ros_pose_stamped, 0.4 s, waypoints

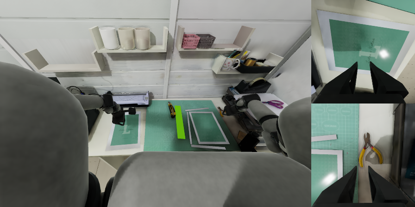R 535 -485 43, 37 0 -93, 4 -100 1, 29. L 431 277 64, 2 -8 -100, -97 -25 0, 32. Base. Camera 64 59 626, 70 -1 -72, 0 -100 1
right_pose: {position: {x: 0.5345, y: -0.4847, z: 0.0429}, orientation: {x: 0.982, y: 0.022, z: 0.188, w: 0.003}}
right_gripper: {position: 0.0289}
left_pose: {position: {x: 0.4307, y: 0.2774, z: 0.0641}, orientation: {x: 0.791, y: -0.610, z: 0.033, w: 0.023}}
left_gripper: {position: 0.0322}
base: {forward: 0.0000, left: 0.0000, turn_left: 0.000}

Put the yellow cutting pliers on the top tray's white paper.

right_pose: {position: {x: 0.5358, y: -0.4825, z: 0.0426}, orientation: {x: 0.982, y: 0.022, z: 0.188, w: 0.001}}
right_gripper: {position: 0.0293}
left_pose: {position: {x: 0.4313, y: 0.2773, z: 0.0646}, orientation: {x: 0.791, y: -0.610, z: 0.033, w: 0.023}}
left_gripper: {position: 0.0319}
